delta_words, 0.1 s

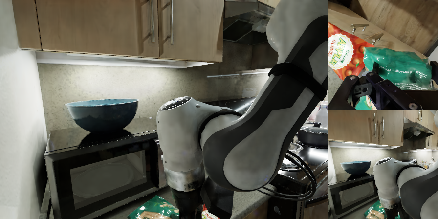R 64 373 345, 13 99 9, -47 15 -87, 76. Camera 468, 0 15 99, 100 3 0

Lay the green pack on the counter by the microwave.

R left 39 down 13 near 1 tipaway 1 cw 1 tipright 1 close 40
